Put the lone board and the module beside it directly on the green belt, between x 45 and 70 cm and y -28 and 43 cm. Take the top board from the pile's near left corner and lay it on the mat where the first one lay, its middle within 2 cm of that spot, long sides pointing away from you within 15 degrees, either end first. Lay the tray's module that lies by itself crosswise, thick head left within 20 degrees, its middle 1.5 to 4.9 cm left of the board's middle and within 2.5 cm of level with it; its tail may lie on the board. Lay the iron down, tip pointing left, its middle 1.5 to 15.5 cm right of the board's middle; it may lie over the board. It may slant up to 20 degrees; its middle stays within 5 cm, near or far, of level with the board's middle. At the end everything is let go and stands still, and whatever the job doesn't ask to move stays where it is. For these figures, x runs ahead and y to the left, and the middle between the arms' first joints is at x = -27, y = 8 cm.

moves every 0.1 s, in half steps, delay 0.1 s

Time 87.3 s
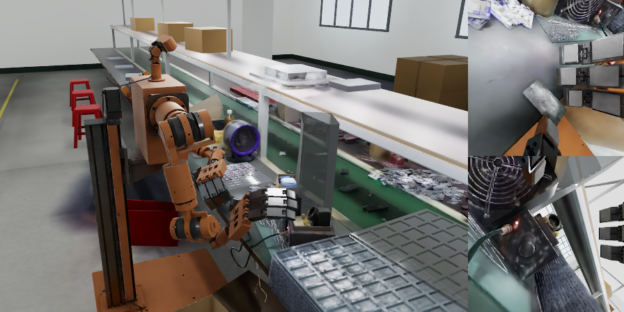C520 R540679595588533534463501593114e456679563 L478712676533593513564488424032e425661787

L504486501
L507480503
L506488502
hold
hold
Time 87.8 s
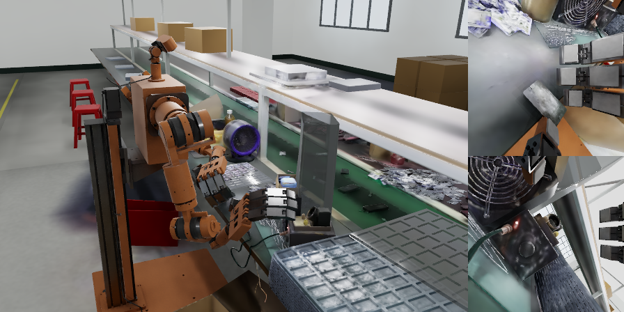C520 R540679595588533534463501593114e456679563 L478708676534593513564487424032e426659788

hold
L506490511
L513480520
L531484547503492499500
L544490572504484500500
L558490597504480501500
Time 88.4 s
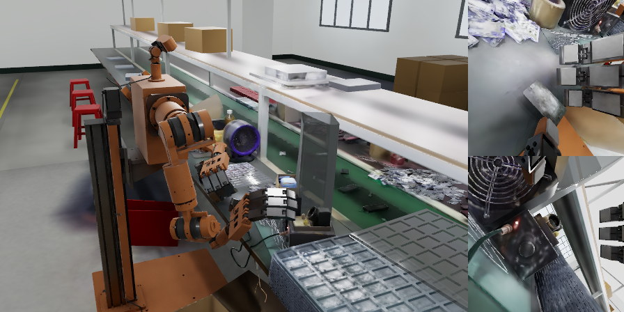C520 R540679595588533534463501593114e456679563 L483705683533593515566488426032e426657792

L568490614506476502500
L571490617506474502500
L571490617506474502500
L573490613506466502500
L574494612505460504500
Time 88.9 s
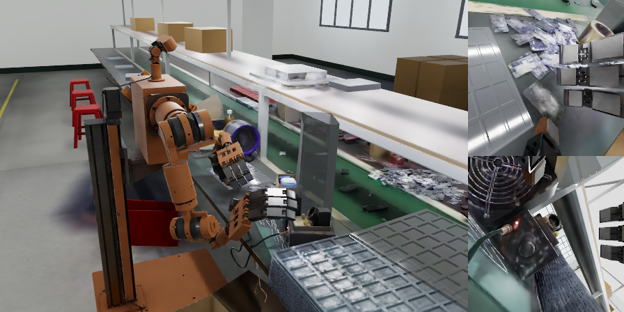C520 R540679595588533534463501593114e456679563 L501703713526593527582493444032e422651805

L575498608502452505500
L579498603500446504500
L579500599500438506500
L578502594498434506500
L580502595497432503500e480520490
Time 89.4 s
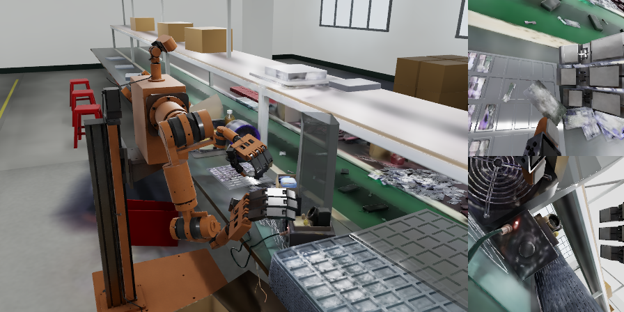C520 R540679595588533534463501593114e456679563 L523702741505593536600498491032e416650811

L578504594496432505500
L577504592496434505500
L580502590495432502500
L584502592496432500500
L583502589495434502500
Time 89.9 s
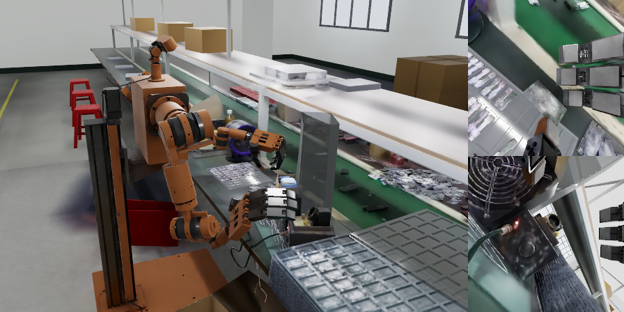C520 R540679595588533534463501593114e456679563 L545702767480594526584503554032e418653806

L587502585493440501500
L591504584492444499500
L584508569493454497500
L576506557494462498500
L554512537498478499500
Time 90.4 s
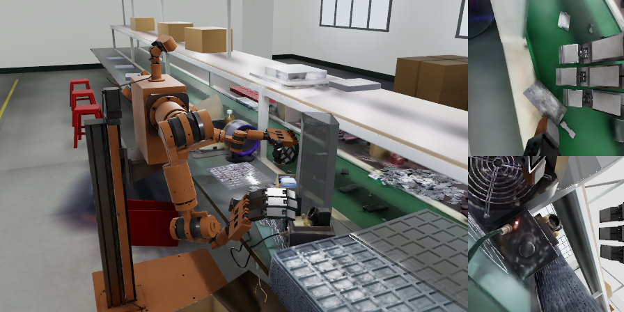C520 R540679595588533534463501593114e456679563 L567705789471595506547508588032e435653788

L538514524503490499500
L525518523
L517520518
L510514508
L503508503
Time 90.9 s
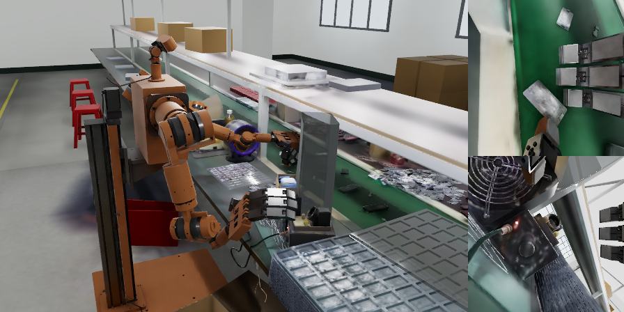C520 R540679595588533534463501593114e456679563 L576710795471596502539509592032e447645781

hold
hold
hold
hold
L500500500500500500518
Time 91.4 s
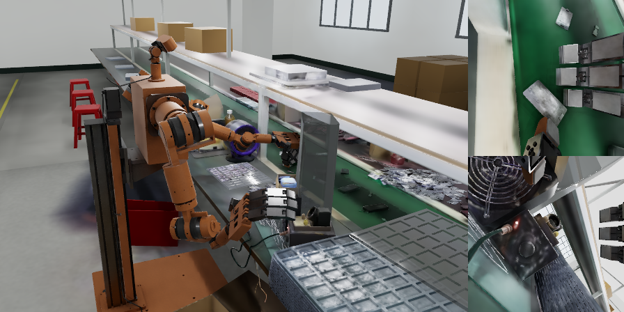C520 R540679595588533534463501593114e456679563 L576710795471596503539509592032e448643780

L500500500500500500518
hold
hold
hold
hold
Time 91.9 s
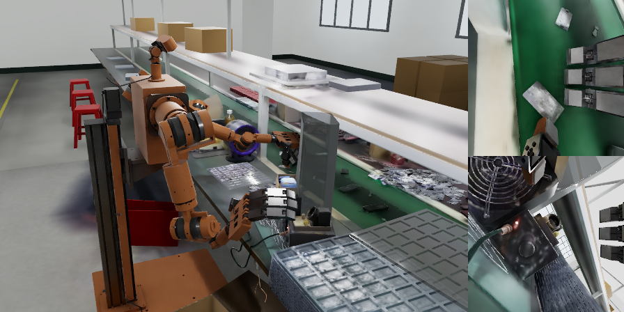C520 R540679595588533534463501593114e456679563 L576710796472596503539508592048e448644780

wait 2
L500498500
L498488499
L496480499
L492472493
L489470491
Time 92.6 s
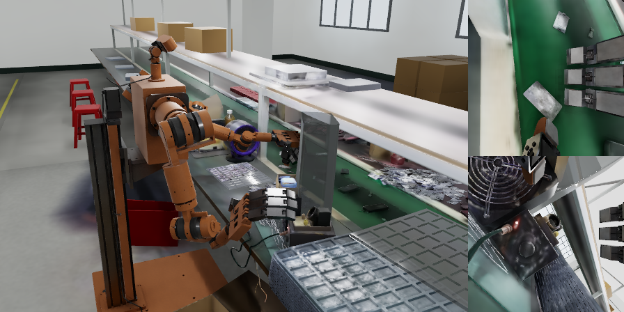C520 R540679595588533534463501593114e456679563 L575707795471596506540507591048e446646780

L493484491
L498498495
hold
hold
hold
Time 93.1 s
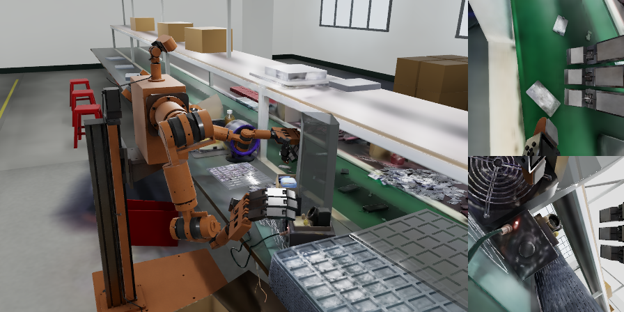C520 R540679595588533534463501593114e456679563 L575703793472596504540508591048e443650780

L485500494499494497528
L473500487500488496528
L447500472499478491506
L423500460501468487500
L418504456502468486500
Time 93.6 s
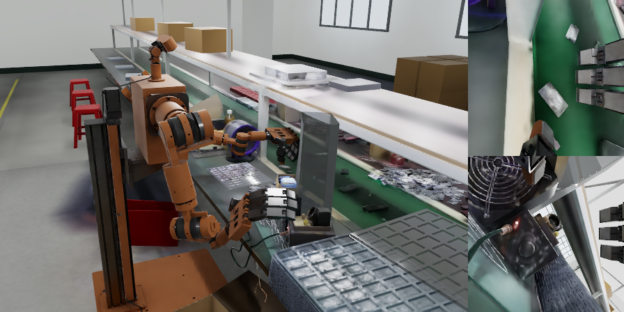C520 R540679595588533534463501593114e456679563 L566702790477597501527505596075e437657776

L423502460503470486500
L446502474503478493500
L466502482501488496500
L463502479502486494500
L453502477503480493500
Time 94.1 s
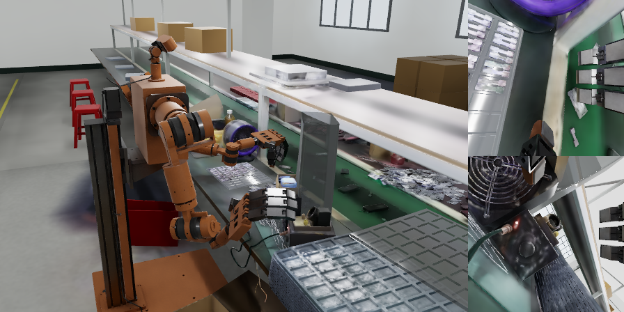C520 R540679595588533534463501593114e456679563 L551703783485599499506502600076e426666766

L433502464504474489500
L415500455508466486500
L422506458507470488500e478508431
L436508466506476491500
L460516477503486497500
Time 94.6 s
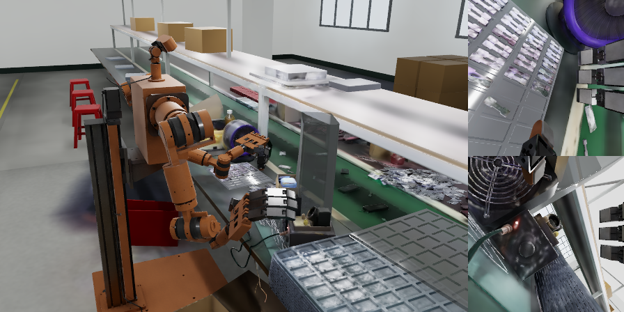C520 R540679595588533534463501593114e456679563 L533703773496600502481498598076e421669752

L477524488
L491516496
L497504501
hold
hold
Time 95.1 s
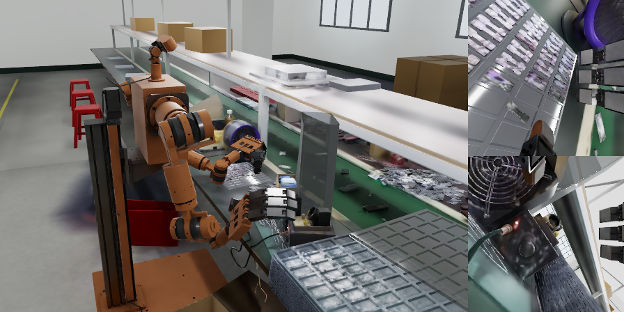C520 R540679595588533534463501593114e456679563 L528707771496600502477497597076e419669748

L498502499
L496502499
L496502499
L496502499
L496502499
L496504499
L498504499
L498504499e509498510
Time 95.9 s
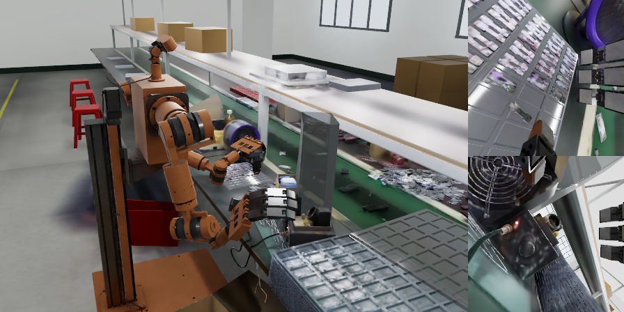C520 R540679595588533534463501593114e456679563 L527708770496600502477497597076e419669748

L498504499e508498512
L499502502
L500504500
L500504500
L500504500
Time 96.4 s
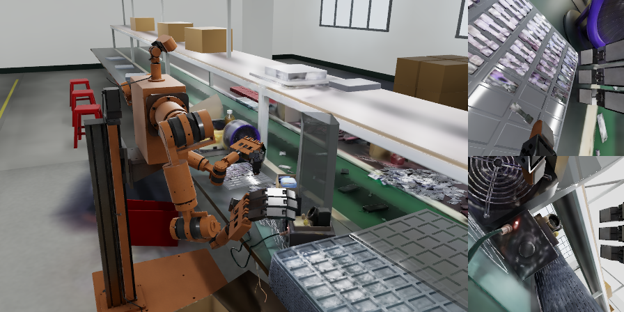C520 R540679595588533534463501593114e456679563 L527708770497600503477497597076e419669750

hold
hold
L500500500
L500498500
hold
hold
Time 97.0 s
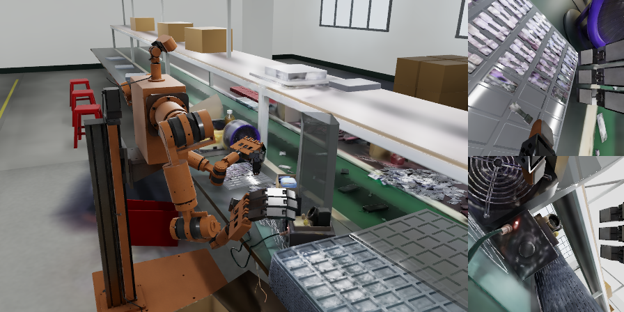C520 R540679595588533534463501593114e456679563 L527709770497600503477497597076e419669750

L498498499
L494498498
L492500499
L490500498
L489500500
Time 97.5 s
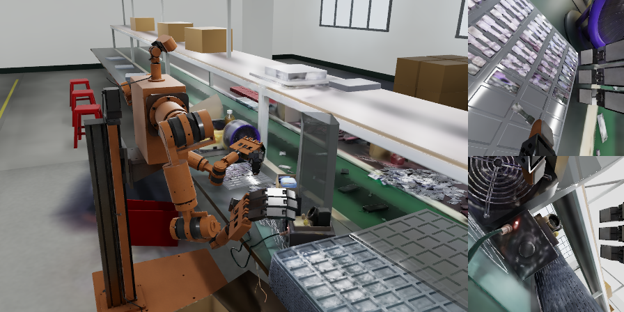C520 R540679595588533534463501593114e456679563 L526708770497600503477497597076e419670750

L491500501
L496500500
hold
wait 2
L496500499
L494500498
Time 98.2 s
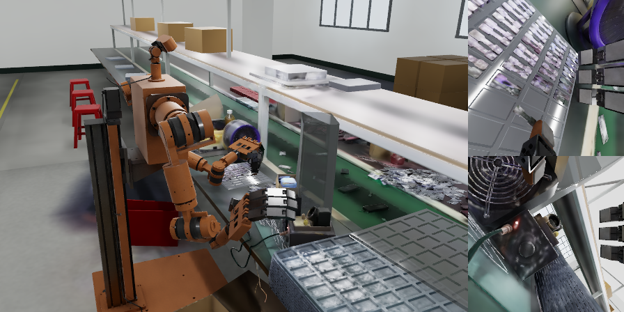C520 R540679595588533534463501593114e456679563 L525708770497600503477497597076e417670750

L496498500
L497496501
L498496499
L498496499
L500496500
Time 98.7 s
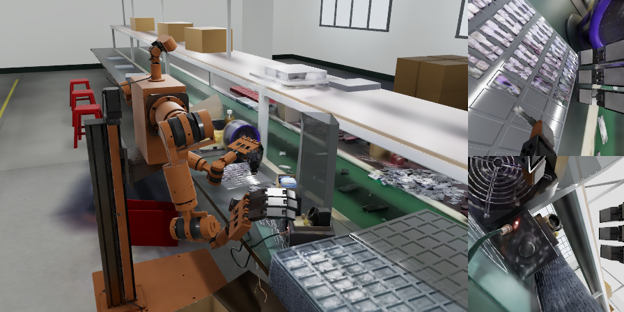C520 R540679595588533534463501593114e456679563 L524708770497600503477497597076e417671750

L500494500
L500496496
L499498491e509496506
L500500489e509496506
L502500490
